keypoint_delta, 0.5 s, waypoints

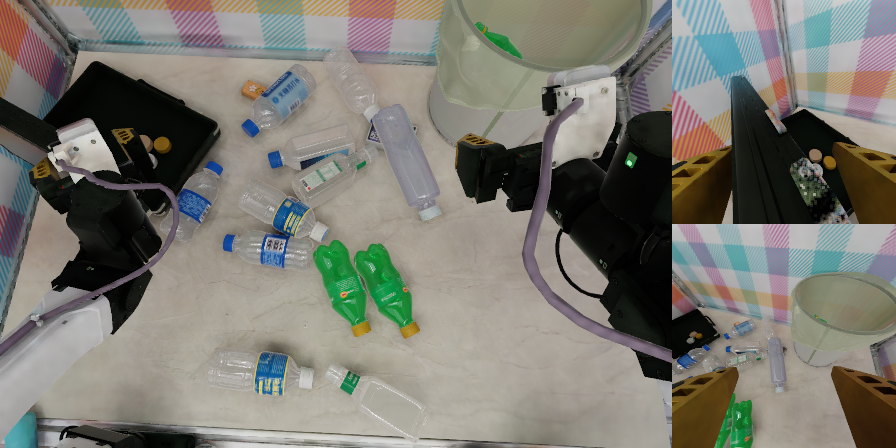R 193 414 232, -21 49 84, 97 0 24, 93. L -354 549 281, -59 17 79, 81 18 56, 88. Camera 753, 0 95 30, 100 0 0

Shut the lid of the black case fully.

R500500500496500499504500501 L532506558505578470509486519
